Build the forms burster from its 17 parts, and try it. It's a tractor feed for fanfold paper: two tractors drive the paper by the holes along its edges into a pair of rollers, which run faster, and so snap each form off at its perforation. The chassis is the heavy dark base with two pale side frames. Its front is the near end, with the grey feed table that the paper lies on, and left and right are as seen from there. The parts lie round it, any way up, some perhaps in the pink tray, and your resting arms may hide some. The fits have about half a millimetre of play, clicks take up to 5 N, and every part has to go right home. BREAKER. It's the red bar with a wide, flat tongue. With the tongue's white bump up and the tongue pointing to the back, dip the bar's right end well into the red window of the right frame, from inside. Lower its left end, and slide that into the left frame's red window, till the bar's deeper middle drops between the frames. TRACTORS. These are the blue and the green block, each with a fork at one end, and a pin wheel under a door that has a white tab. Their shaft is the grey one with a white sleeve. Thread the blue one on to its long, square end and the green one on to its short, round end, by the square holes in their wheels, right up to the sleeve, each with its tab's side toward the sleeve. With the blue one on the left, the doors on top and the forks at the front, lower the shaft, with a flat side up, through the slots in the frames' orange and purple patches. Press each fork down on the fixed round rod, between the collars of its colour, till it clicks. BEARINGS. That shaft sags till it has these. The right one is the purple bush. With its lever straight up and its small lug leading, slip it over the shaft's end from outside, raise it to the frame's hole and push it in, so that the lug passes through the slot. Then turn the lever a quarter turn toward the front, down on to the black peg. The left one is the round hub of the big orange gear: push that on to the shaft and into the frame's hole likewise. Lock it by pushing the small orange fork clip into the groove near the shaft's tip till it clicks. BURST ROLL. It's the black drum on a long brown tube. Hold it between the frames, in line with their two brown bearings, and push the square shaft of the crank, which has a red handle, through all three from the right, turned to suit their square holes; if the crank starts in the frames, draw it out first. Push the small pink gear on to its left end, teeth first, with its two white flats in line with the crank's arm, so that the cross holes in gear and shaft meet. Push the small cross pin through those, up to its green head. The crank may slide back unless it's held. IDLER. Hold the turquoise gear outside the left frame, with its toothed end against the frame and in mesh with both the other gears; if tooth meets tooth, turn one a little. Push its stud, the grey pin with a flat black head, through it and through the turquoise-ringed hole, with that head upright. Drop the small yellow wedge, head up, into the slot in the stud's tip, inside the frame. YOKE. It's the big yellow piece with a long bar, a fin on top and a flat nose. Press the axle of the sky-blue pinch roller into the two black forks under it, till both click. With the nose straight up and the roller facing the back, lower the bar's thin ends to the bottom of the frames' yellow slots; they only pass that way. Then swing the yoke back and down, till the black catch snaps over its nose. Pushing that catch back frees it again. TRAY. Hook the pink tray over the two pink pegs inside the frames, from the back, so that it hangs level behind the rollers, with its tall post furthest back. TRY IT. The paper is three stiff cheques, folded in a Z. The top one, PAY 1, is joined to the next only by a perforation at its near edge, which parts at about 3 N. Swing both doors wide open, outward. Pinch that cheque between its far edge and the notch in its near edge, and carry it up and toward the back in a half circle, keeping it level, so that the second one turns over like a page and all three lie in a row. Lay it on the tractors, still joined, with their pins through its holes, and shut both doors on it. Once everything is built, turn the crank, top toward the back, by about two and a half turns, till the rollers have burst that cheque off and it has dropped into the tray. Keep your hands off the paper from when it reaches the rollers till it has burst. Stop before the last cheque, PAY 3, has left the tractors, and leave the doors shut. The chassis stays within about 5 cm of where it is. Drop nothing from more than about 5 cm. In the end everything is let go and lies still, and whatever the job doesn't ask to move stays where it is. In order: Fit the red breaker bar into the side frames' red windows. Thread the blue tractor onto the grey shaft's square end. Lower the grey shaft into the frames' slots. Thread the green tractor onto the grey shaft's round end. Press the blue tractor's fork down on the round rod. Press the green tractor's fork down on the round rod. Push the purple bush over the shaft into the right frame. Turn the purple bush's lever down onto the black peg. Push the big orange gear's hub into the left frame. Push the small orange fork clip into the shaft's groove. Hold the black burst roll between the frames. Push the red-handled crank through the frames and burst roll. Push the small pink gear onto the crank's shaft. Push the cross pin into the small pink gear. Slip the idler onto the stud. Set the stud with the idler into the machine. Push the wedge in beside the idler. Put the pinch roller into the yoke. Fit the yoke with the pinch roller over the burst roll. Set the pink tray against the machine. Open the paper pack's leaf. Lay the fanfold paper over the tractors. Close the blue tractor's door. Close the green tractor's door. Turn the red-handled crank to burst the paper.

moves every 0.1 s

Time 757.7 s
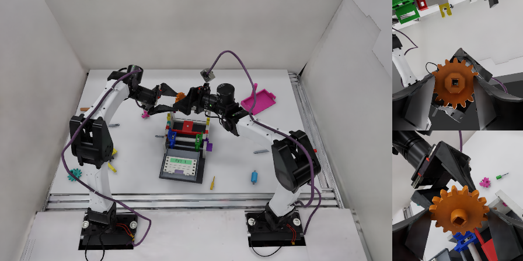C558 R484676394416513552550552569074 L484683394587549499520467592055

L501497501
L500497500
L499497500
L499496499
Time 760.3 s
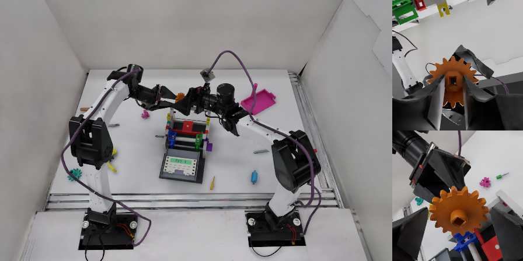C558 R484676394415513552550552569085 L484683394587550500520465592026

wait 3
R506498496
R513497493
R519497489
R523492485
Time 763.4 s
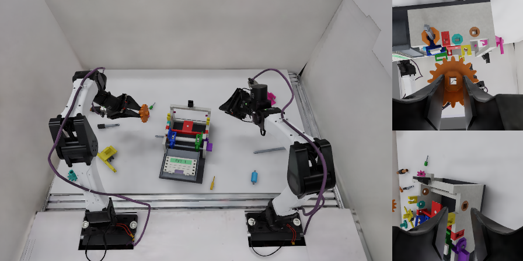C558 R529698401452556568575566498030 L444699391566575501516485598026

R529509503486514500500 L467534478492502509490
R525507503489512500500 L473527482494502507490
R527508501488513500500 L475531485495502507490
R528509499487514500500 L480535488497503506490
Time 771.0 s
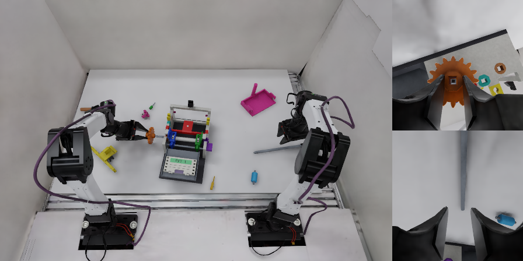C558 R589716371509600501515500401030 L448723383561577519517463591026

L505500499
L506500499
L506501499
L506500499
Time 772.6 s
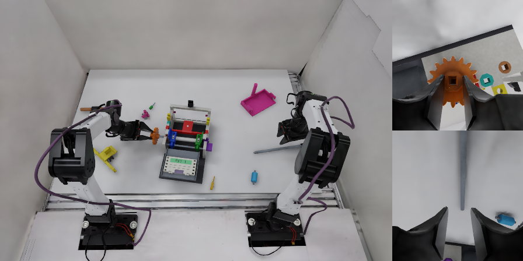C558 R589716371508600501515499401030 L453723382560578517518466592026

L507500498493499502490
L507499498493499502490
L507499498492500502490
L508500498491500502490
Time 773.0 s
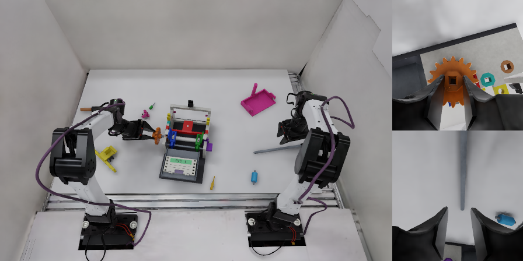C558 R589716371508600501515499401030 L455722381559580515519469593026

L508501497490500502490
L509503497490499502490
L507506498491499501490
L505507499492499500490
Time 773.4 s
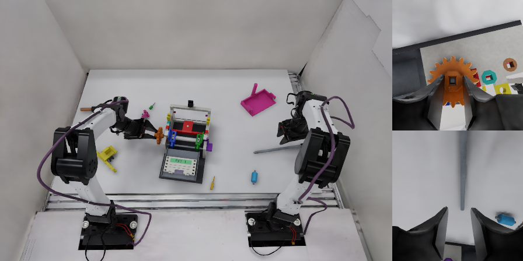C558 R589716371508600501515499401030 L457720380557582511519473594026

L502507500494499500490
L501507500494500500490
L501507500495500500490
L501507500495500500490
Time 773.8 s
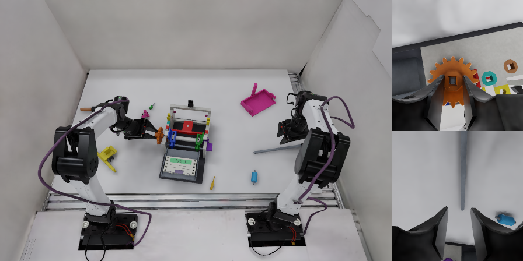C558 R589716371508600501515499401030 L457721380557582510519476595026

L501507500496500500490
L501504499
hold
hold
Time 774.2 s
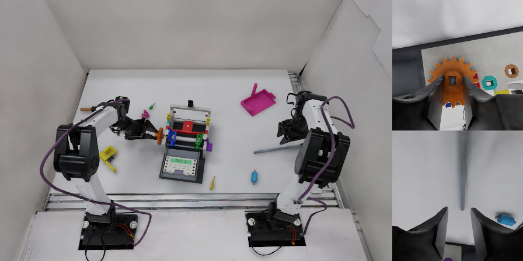C558 R589716371508600501515499401030 L457722380556582508519478596026

hold
L502501499498500500490
L503501499496500500490
L504501499494500500490
L505501497493500500490
L507500497493500501490
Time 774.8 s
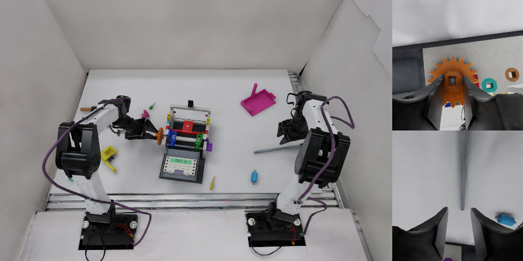C558 R589716371508600501515499401030 L457722380556583503519484597026

L508500497493500501490
L509500496492500501490
L510500496492501501490
L511500496492501500490
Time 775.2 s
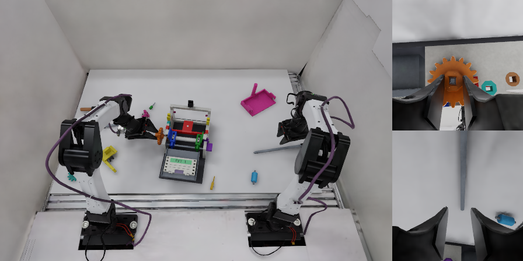C558 R589716371508600501515499401030 L457722380555584497518491598026

L513500496493501500490
L514499495495501498490
L516498495497502497490
L517497495498502496490
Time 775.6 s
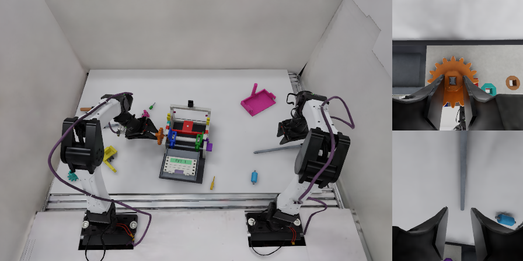C558 R589716371508600501515499401030 L457723380554584494518496598026

L518497496499503496490
L518496496499503496490
L518496496499503496490
L518497496500502495490
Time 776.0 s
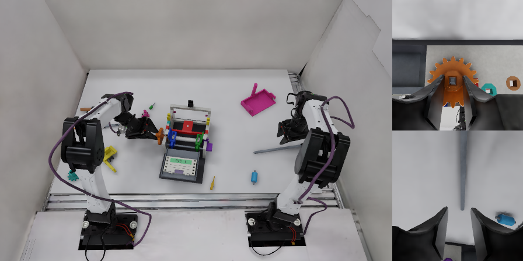C558 R589716371508600501515499401030 L458723379554584493518496598026

L517497496500502495490
L516497496500502495490
L516497495500502495490
L515497495500502495490
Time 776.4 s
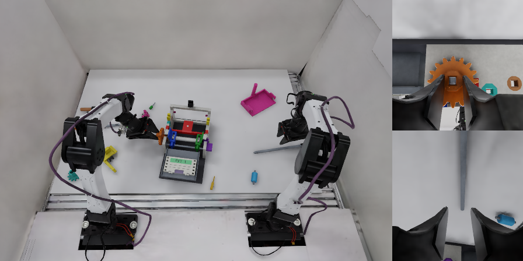C558 R589716371508600501515499401030 L458723379554584493518497598026

L514497495500502495490
L514497495500502495490
L509498496500502497490
L504498497
L501499498500502499490
L500499499
L501499499499502499490
L501499498497501499490
L502499498496501499490
L503499498495501499490
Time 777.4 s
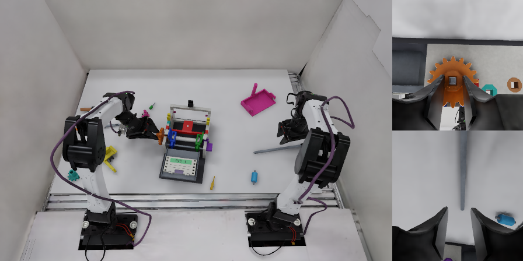C558 R589716371508600501515499401030 L458723379553584491518499598026

L504499498498501499490
L506499498501501499490
L507499498507501498490
L508499499511501497490
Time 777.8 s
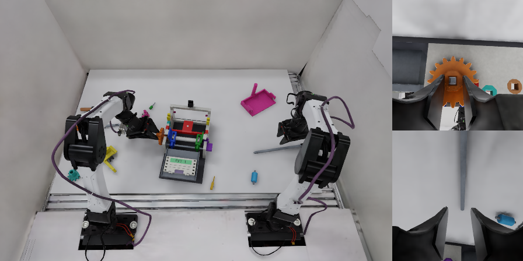C558 R589716371508600501515499401030 L458723379553584490518500598026

L509499498512501497490
L510499498511502497490
L511499498506502498490
L512499497502502498490
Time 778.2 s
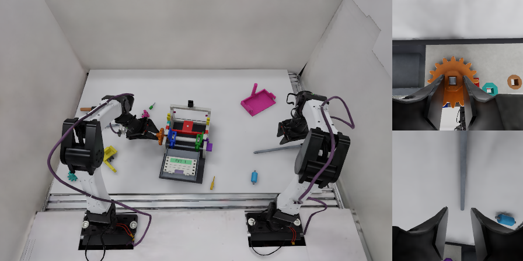C558 R589716371508600501515499401030 L458723379554584495518494598026

L512499497499502499490
L513499497498502499490
L513499497498502499490
L513500497498502498490
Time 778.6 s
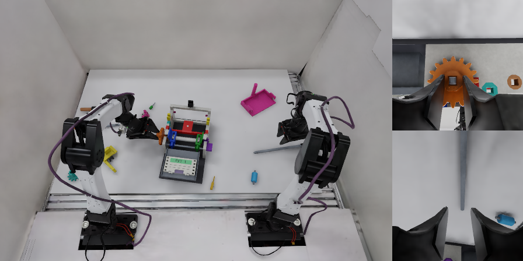C558 R589716371508600501515499401030 L459722379553584494518495598026

L512500496
L512500497
L512500497
L512500497
L512500498
L512500498
L511499496
L510499495499502498490
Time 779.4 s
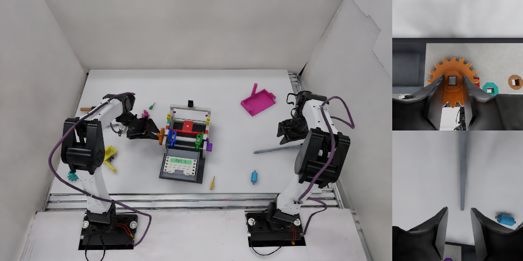C558 R589716371508600501515499401030 L459722379553584494518496598026

L508499493498502498490
L507498492497501498490
L507498492497501498490
L504498492497501498490
L504498492497501498490
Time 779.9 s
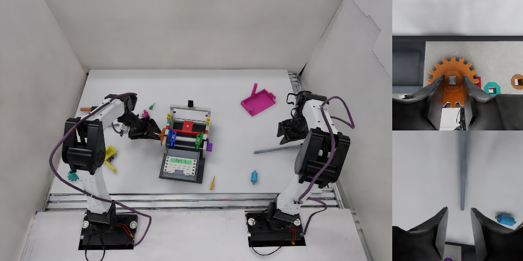C558 R589716371508600501515499401030 L461722379553584493518496598026

L505498491497501498490
L506498491497501498490
L507498491497501498490
L507498491497501498490
L507498491497501498490
L507498491497501498490
L507498491497501498490
L507498491497501498490
L507498492497501498490
L507498492497501498490
L507498492497501498490
L505499494498501499490
L503500496
L501500498499500500490
L500500500500500500490
L500500500500500500516
L500500500500500500516
L500500500500500500515
hold
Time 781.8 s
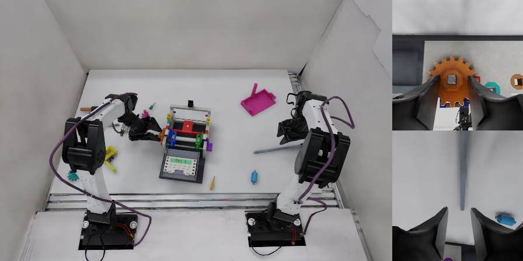C558 R589716371508600501515499401030 L461722379553584494518496598040

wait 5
L495494499
L492488500
L489481500
L486477501
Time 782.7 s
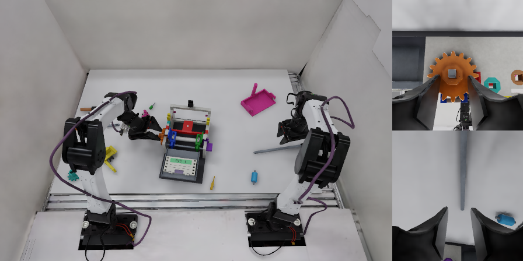C558 R589716371508600501515499401030 L461719379554584492519497598040

L486471501
L486467501501500502500
L478477506508503508500
L469489509514506512500
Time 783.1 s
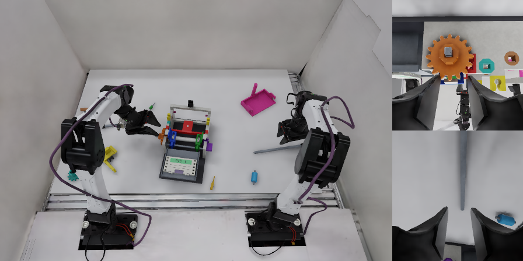C558 R589716371508600501515499401030 L460713380554584493520495598040

L459503513518507518500
L451509518522508521500
L448513522524508524500
L446517523525508525500
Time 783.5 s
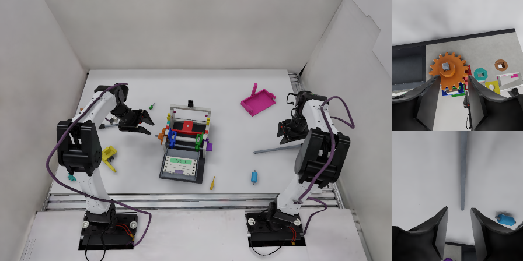C558 R589716371508600501515499401030 L450716384542591502529485595040

L443518524524508527500
L441516526524508528500
L438512528524507529500
L437510529524506530500
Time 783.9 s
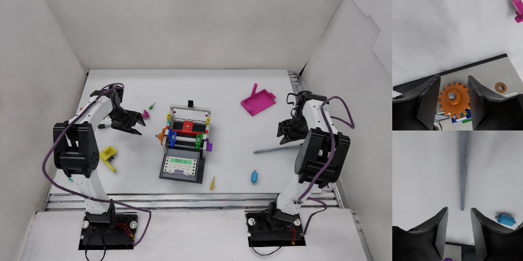C558 R589716371508600501515499401030 L438722389525596514540477588040

L434506528523505531500
L432503527522504533500
L446498523518503526500
L445495521517502527500
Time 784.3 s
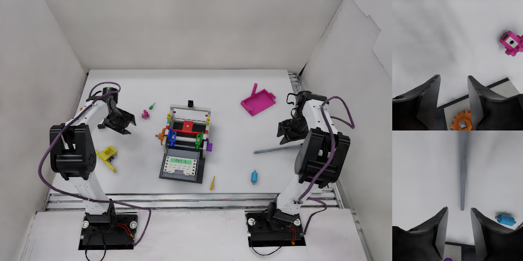C558 R589716371508600501515499401030 L425726394507596526551474582040

L442493520517501528500
L449492516515500524500
L443489516515498527500
L439487517515498529500
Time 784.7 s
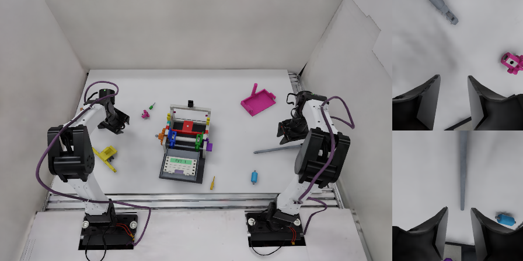C558 R589716371508600501515499401030 L415727396493594534558476578040

L447487514513497526500
L441484511513496528500
L437481510513495530500
L445481508512495526500
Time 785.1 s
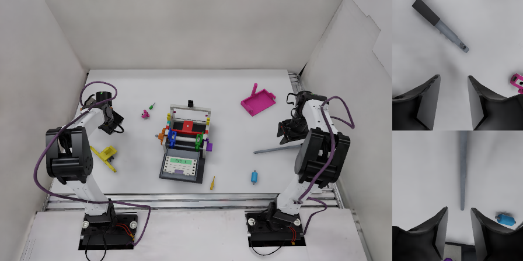C558 R589716371508600501515499401030 L404728398477589540563483576040

L440478507512494528500
L438476505512493530500
L446477503510493526500
L442474499510491528500
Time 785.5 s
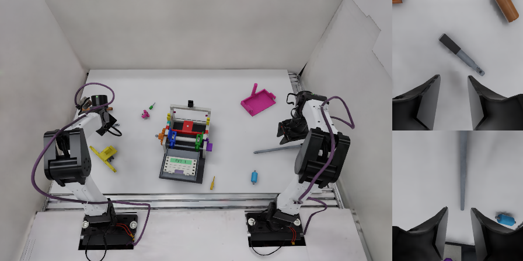C558 R589716371508600501515499401030 L393728398461582543565491576040

L439470497510490531500
L447473496509490527500
L445473492508488527500
L447473491508487527500
